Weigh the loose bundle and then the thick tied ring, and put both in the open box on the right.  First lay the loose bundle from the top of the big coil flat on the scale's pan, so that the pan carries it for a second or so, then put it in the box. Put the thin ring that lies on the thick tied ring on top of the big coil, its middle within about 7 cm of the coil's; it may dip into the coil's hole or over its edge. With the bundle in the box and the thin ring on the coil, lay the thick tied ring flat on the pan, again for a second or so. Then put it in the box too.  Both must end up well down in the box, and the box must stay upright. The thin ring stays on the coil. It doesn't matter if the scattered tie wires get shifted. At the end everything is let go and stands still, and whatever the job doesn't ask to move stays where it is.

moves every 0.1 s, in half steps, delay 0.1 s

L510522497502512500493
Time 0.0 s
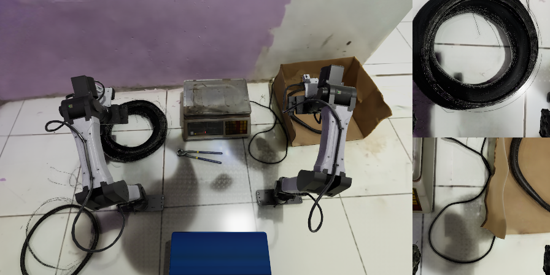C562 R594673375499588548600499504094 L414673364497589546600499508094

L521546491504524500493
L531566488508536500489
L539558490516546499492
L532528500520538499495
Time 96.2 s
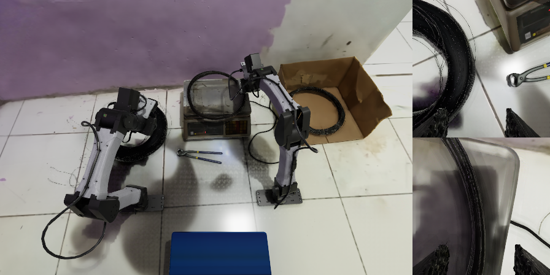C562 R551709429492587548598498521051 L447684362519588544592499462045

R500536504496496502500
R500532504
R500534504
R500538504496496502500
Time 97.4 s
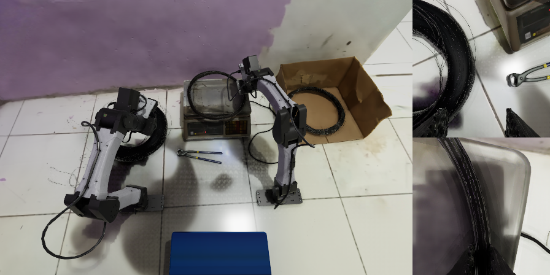C562 R549714432490587548598499522012 L447684362519588544592499462045

R505518490
R505518488494500500490
R505518486492500500490
R505518486492500498490
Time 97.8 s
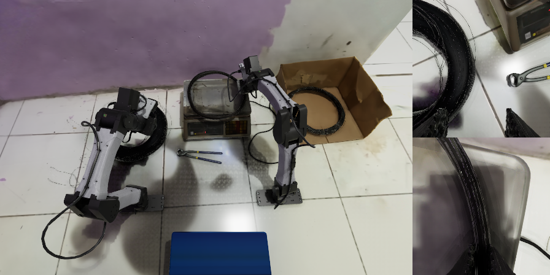C562 R549714433489586550597499523012 L447684362519588544592499462045

R505518486492500498490
R505518486492500498490
R505518486492500498490
R505518486490500497490
R505518486490500497490
R505518486492500498490
R505518486492500498490
R505518486490500497490
R507494476490504501490
R512468467490506503490
R515428453490510507490
R520390441489514509490
R520350429491518513490
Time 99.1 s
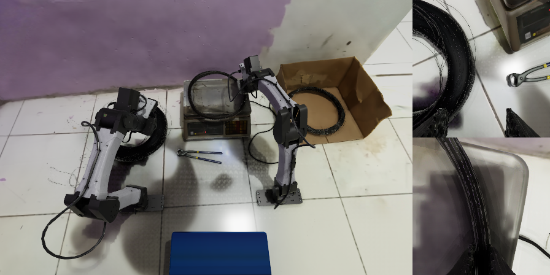C562 R551714432490587548598499522012 L447684362519588544592499462045

R512360441497514516490
R503336442505516520490
R497352458511514521490
R495336456515516523490
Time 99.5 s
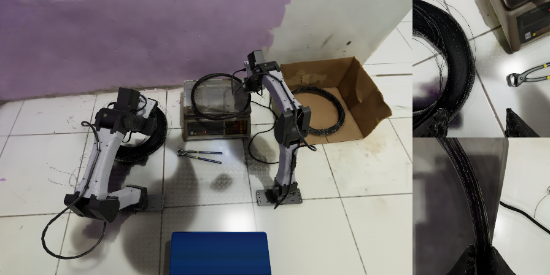C562 R554706426493591540598500517013 L447684362519588544592499462045

R492360463517512521490
R495346458517514523490
R492360465517512521490
R492358467519510523490
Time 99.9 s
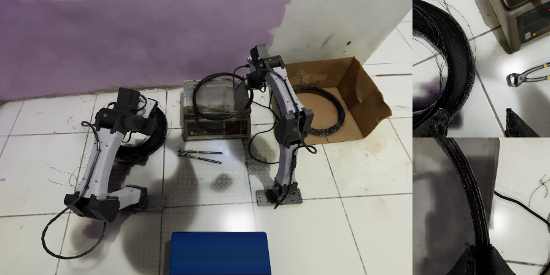C562 R555697422493592539599502514013 L447684362519588544592499462045

R490372469519510523490
R488392473517510521490
R485404479517508521490
R481412483517508521490
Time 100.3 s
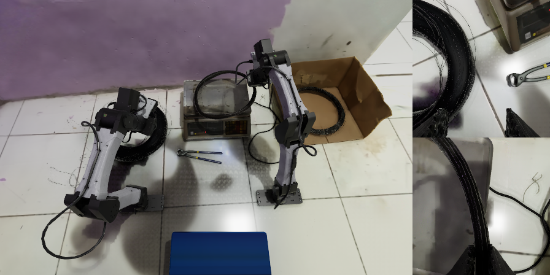C562 R557690420493591540599503512013 L447684362519588544592499462045

R481416487517508521490
R481414491519506521490
R480416493521506521490
R480426495519504519490
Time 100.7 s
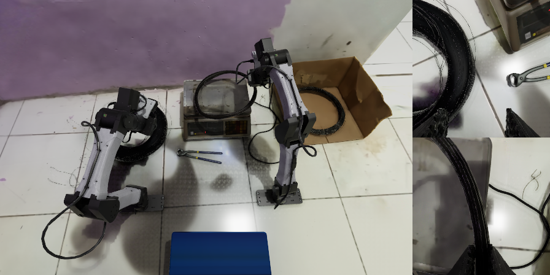C562 R557688419493591540599503510013 L447684362519588544592499462045

R480440493515502517490
R484448495513500513490
R486464495510500509490
R492482498506498504490
